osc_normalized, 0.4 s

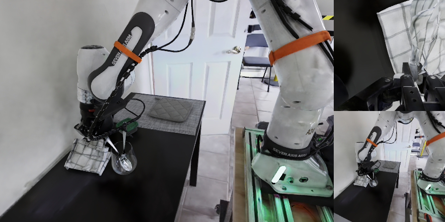R 655 84 90, 18 16 -97, 10 98 18, 9. Camera 190 518 552, 28 -80 -53, -95 -31 -3

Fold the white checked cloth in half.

[-0.008, -0.029, 0.006, -0.008, -0.009, 0.001, 0.52]
